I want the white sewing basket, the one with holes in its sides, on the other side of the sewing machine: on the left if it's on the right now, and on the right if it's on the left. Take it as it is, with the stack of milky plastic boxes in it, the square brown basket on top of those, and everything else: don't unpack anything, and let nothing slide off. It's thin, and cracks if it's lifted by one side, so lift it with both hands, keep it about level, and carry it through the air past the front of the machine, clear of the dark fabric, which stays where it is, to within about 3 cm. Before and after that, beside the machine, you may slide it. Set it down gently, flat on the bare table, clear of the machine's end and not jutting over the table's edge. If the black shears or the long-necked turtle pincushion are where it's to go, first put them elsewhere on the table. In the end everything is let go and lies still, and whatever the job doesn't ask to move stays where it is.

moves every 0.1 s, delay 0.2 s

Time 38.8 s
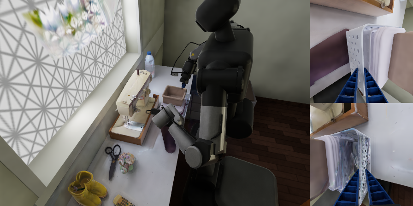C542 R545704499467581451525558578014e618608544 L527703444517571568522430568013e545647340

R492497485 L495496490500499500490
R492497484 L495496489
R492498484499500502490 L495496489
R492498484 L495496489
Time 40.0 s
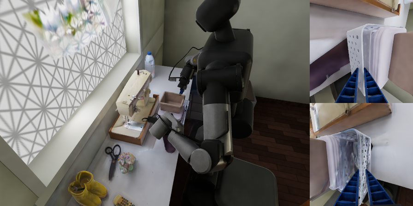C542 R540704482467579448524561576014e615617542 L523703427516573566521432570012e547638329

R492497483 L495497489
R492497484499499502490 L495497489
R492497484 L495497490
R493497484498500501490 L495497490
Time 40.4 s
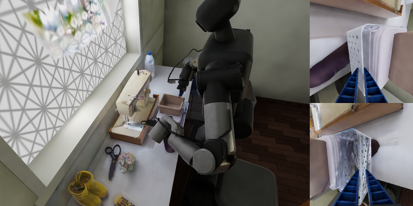C542 R538704477467578447523561576015e614621540 L521703421516574566522433571012e547634326

R492497484 L495497489500498500490
R492497483 L494497489
R492496483498499502490 L494497489
R492496483 L495497489
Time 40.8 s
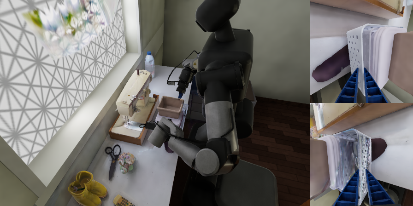C542 R536704471467578446524562575015e612625539 L520703416515574565521433571012e548631323

R492497483 L495498488
R492497483 L494498488500499501490
R492496484 L495498489
R492496484498499502490 L495497490
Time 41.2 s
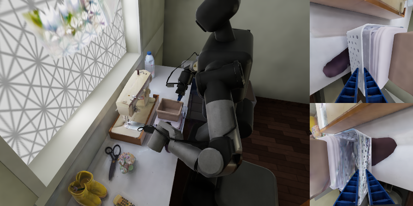C542 R535704465467577445523563574015e611629536 L518703410515575565521434572012e549628321

R492496483e498516488 L495497489
R492497483e499517486 L494498488500499500490
R492497483 L495498488
R492496483498500501490 L495498488
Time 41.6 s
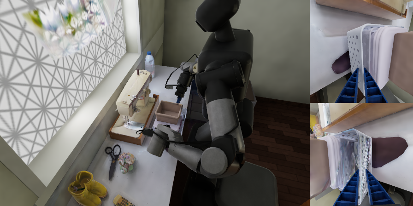C542 R533704461467576445522563574015e609634533 L517703405514575564521434572011e550625320

R493496483 L495498488
R492496483 L494498488500499500490
R492497483498499501490e499515484 L495498489
R492496483e500516483 L495498489500499501490
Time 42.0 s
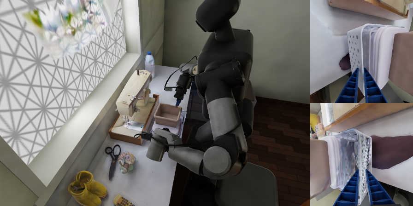C542 R531704454467576444522564574015e608639528 L515703399514576564521435573011e551623319

R493496483497501501490 L495498489
R493496483497501502490 L495497489
R493497483 L495498488500499500490
R493497482 L495498488
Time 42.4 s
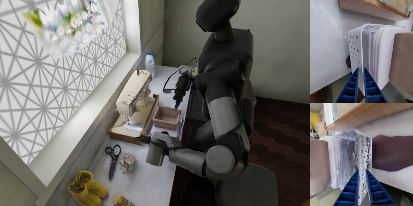C542 R529704449466575443521565573015e607644523 L514703393513576564521435573011e552621318

R493497482e497515480 L495498488
R492497482498499501490e498515478 L495498488500499500490
R493497484 L495498489
R493496484 L495497490
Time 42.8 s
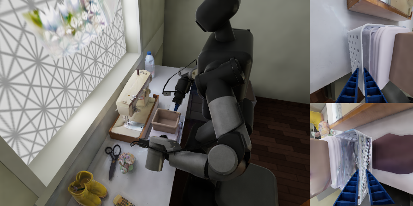C542 R528704443467574442520566572015e606648518 L512703387513577563521436574011e553619317

R493496483 L495498489500499501490
R493496482498499501490e497511481 L494498488
R493496482e498511479 L495498488
R493497482 L494498488500500500490
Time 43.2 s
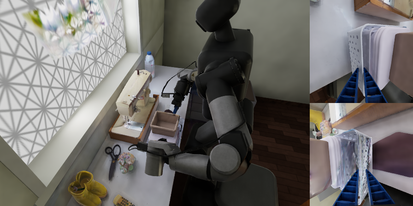C542 R526704438467574441520566572016e605652512 L511703382512578562521437575011e553618316

R493497482498500501490 L495498488
R493497482 L495498488500499500490
R493496484498500501490 L494498490
R493496484e499507481 L495498490
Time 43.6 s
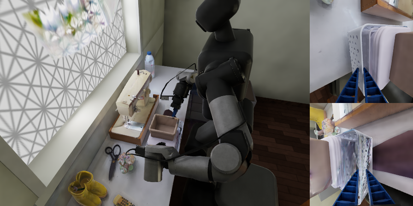C542 R525704433467573441520567571016e604655506 L509703376512578561521438575011e553617316

R493496483498499501490e499508478 L494498489500500501490
R494496482497500501490 L494497488
R494496482 L494497488
R494497482 L494498488
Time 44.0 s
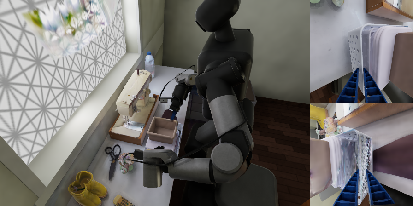C542 R522704427466572439519568571016e602657499 L508702370512579561521438576010e553616316

R494497482 L494498488500499500490
R493496482498500501490 L493498489
R493496483 L494498490
R493496483 L493498489500500501490e494493498
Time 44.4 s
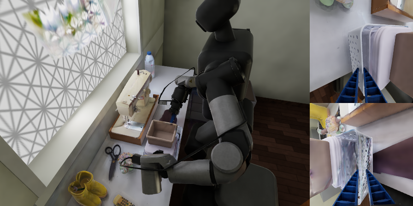C542 R521704421466572439520569570016e601658495 L506703364512579560520439577010e552616315

R493495483498500502490 L493498489e493491497
R494496482 L494498488
R494496482 L495499488499499500490
R493496482498499501490 L494499488
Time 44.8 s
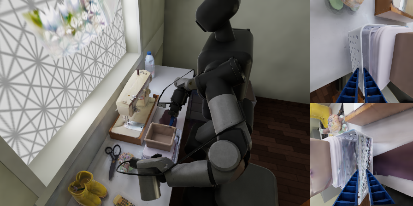C542 R520704415466571438519570569016e599659491 L505702359511579560521439577010e550614315

R492495482 L494498488
R493495482 L493498488
R493495483498500502490 L493498489e492493499
R493496483 L493498489e491491498
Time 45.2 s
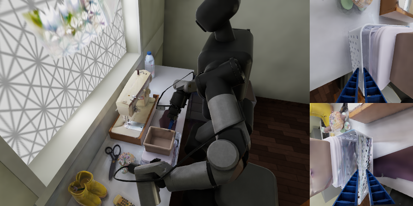C542 R518704409466570437519570569016e596660487 L503702353511580559520440578010e549613315

R494496482 L494499488499500501490
R494496482498500501490 L494499488
R493495482 L494499488
R494495488e491500498 L495498494
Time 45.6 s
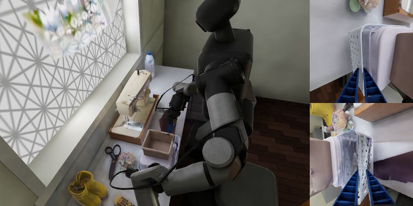C542 R517704404466569437519571568016e594660484 L502702348511581558521441578010e546611314

R494496488e491499499 L494499494e492495500
R493497485498499502490 L493500492e489495500
R492498482 L493500489
R493497484 L494500490500500500491
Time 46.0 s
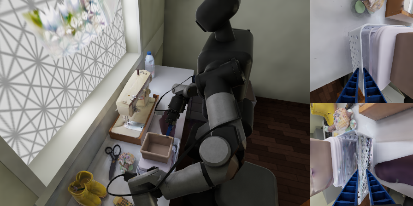C542 R515704400465569436519572567017e592660482 L500702344511581558521441578010e544610315

R492498485 L493502491
R492500485 L492504491500500501491
R492501485498500501490 L492504491e489501503
R492500486 L493504492e488499503
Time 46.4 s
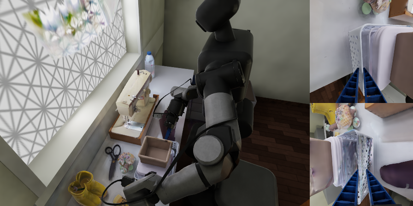C542 R513705394465568436518572567017e589660478 L498704338511582557521442579010e539611316

R494498489 L494502496
R494499491 L495503497
R494501491e491499500 L494504497
R494502491 L495505497
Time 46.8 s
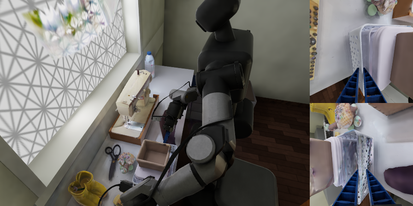C542 R511707391465567435519573566017e587659476 L496705335510582557521443579009e536612317

R496499493 L496503500
R496499494 L497503501e494498501
R496501494 L497504500e493498502
R496501493 L497504500
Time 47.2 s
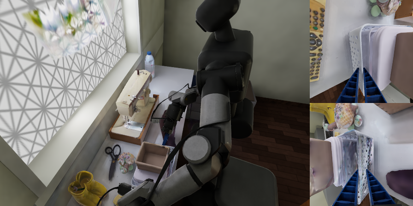C542 R510708389465568435519573566017e585659476 L495707333510582557521443579009e534614318

R496501494 L497504500
R496500495 L497504501
R497500496 L497503502
R497500496 L498503503
